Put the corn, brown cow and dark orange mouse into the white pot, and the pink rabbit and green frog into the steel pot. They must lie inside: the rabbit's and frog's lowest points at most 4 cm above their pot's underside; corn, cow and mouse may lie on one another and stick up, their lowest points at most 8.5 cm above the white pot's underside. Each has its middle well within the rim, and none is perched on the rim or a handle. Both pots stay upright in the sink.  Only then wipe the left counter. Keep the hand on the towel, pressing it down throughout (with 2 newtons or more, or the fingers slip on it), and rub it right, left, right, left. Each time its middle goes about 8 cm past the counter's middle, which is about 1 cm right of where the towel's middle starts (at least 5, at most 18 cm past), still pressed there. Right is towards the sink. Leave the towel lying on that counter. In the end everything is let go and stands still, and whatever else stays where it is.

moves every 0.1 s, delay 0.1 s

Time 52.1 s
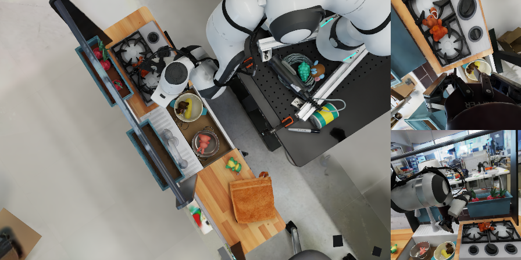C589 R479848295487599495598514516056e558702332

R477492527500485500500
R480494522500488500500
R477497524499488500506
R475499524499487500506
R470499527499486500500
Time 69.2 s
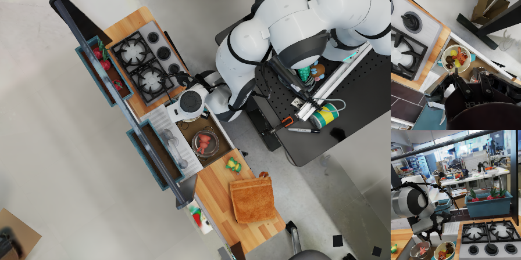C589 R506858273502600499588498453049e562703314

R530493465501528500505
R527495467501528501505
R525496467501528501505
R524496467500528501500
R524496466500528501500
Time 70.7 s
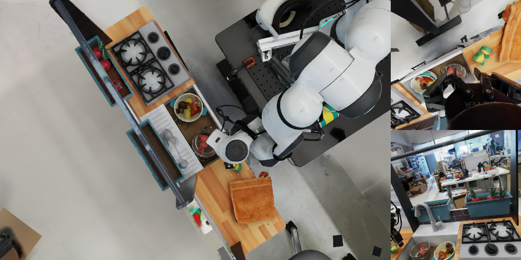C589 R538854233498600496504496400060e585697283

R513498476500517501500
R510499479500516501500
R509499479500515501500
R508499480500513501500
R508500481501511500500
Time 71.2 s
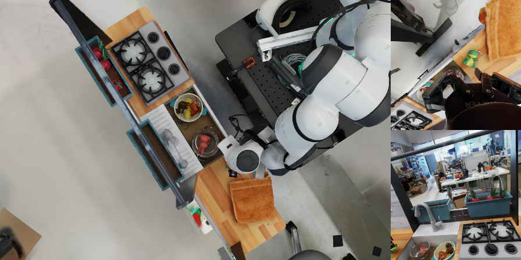C589 R543853226496600496484496401060e592696277

R506501483501509500500
R505501484501508500500
R506502485501507499500
R506503486501507499500
R507503486501507499500
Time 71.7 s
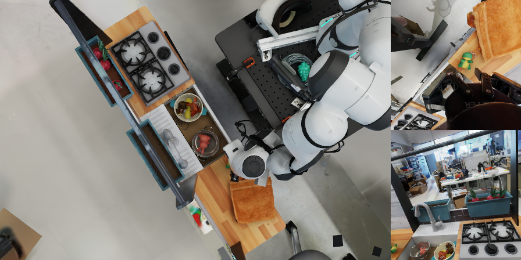C589 R545852223495600496474495403060e595696275

R505504488501505499500
R504504490501503498500
R502505492
R501505493
R501505493
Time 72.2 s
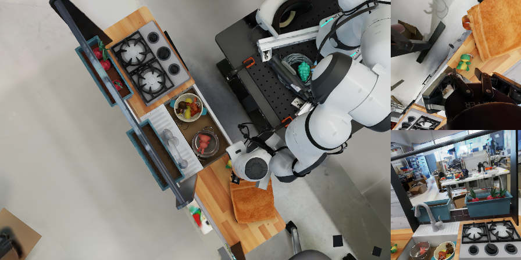C589 R546851221494600496471494405060e597697274

R501505493
R501505493
R500505495
R500505497
R499504500
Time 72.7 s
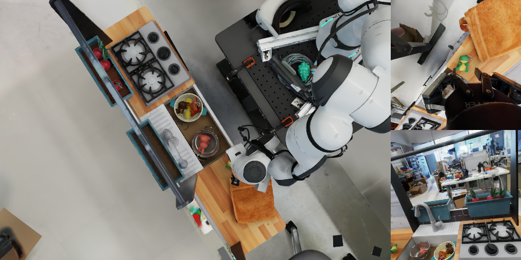C589 R547852219496600497469496405060e597698273

R499502501
hold
R499498501
R500498500
R501498500
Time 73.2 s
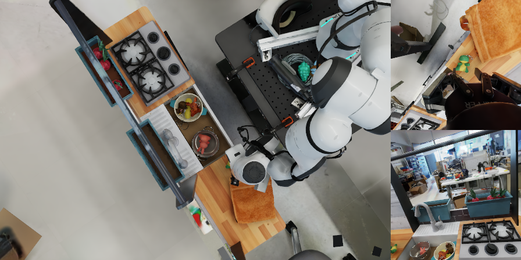C589 R546853219496600497470496405060e597699272

R501498500
R501498500
R501498500
R501498500
R501498500
R501509499
R500519499
R500521499
R499526497
R498527496
R497526494
R497524494
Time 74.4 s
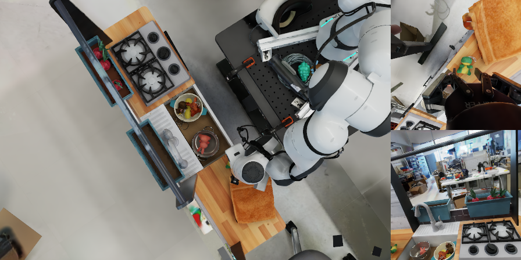C589 R547859221497600499470498405060e597703271

R496521494
R496516494
R496515494
R496515494
R496516495
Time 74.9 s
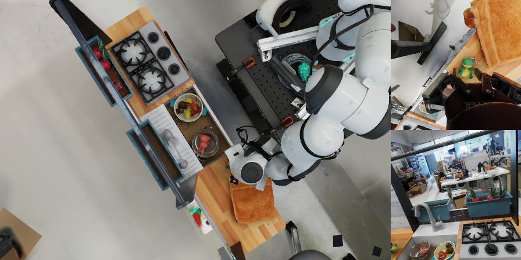C589 R547863220497600499470499405060e596707269

R496515495
R497513496
R497510495
R497508495
R497507495
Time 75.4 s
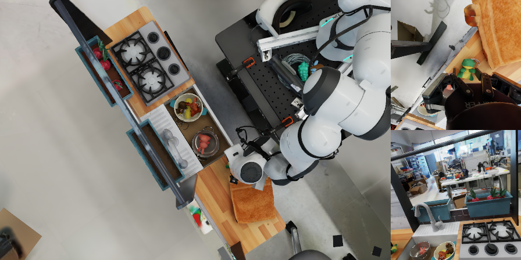C589 R547865220497600499470498405060e595709269

R497507496
R498507497
R498505498
R499503499
hold
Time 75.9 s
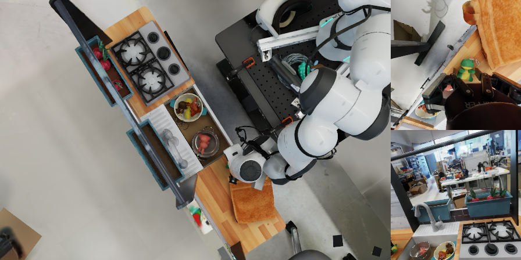C589 R546867219496600497470496405060e594710269

hold
hold
hold
hold
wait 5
R500498501501500500460
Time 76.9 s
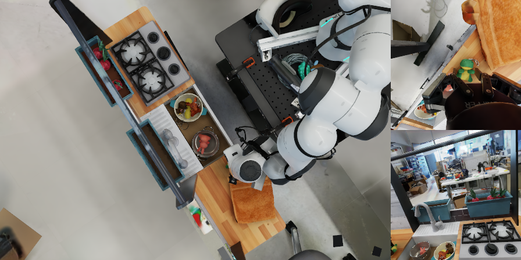C589 R546867219496600497470496405060e594711269

R500498501501500500460
R500498501501500500460
R500498501501500500460
R500498501501500500462
R500498501501500500466
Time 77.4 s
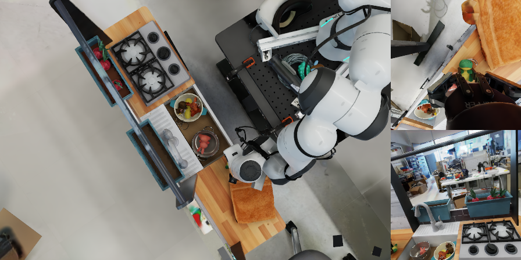C589 R546867219496600497470496405034e594710269

R500498501501500500466
R501499501501500500466
R501499501
hold
hold
hold
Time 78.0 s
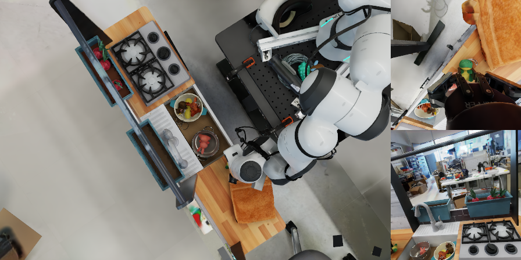C589 R546867219496600497471496405034e594710269

R498487502
R495475502
R494465503
R495460505
R499470506
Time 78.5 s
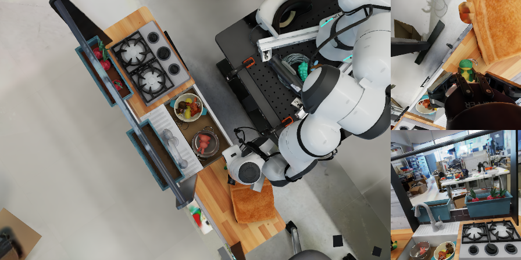C589 R543860218496600497470496405034e595706270

R502482507
R504493507
R504500506
R502502504
hold
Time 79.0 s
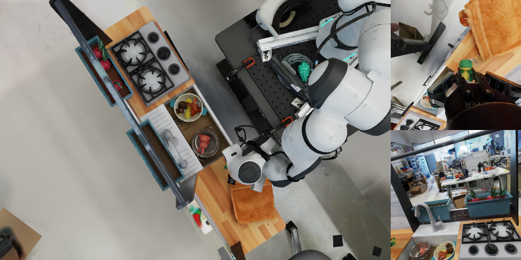C589 R544856220497600498469497405034e596701272

R497499498
R497499497
R497499497
R497499498
R498500498
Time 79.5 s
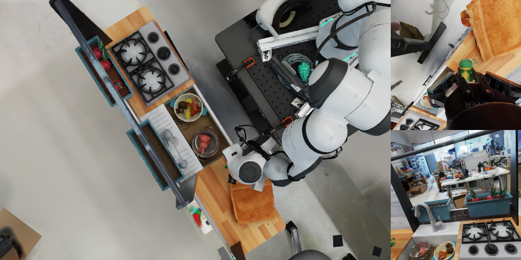C589 R544855220496600498470497405034e596701272

hold
hold
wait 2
R489502509
R479502519501499499490
R469503528
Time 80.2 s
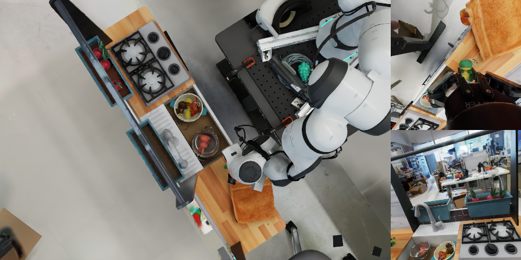C589 R542855221496600498471497404034e595701273

R464505534501499497490
R463506536501499496490
R474506527501499496490
R478512522501499496490
R479518519501498495490
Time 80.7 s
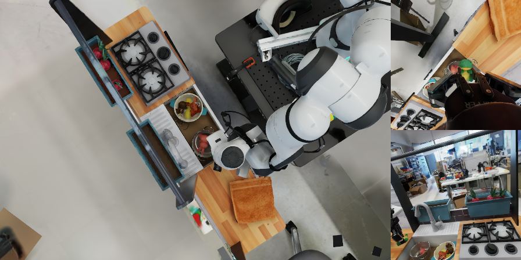C589 R528855235496600499472498404034e587702278

R480521516501498495490
R482533513500499495490
R485543509500500496490
R491549503500500496490
R495550497
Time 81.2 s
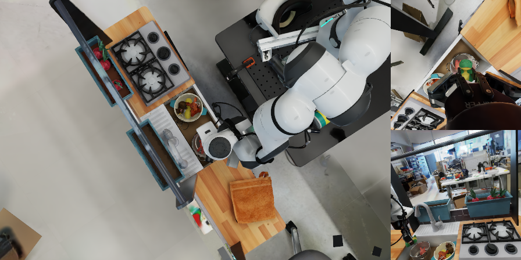C589 R522863242498600501473501404034e581707280

R498546493
R498534491
R497528491
R496524492
R496522493
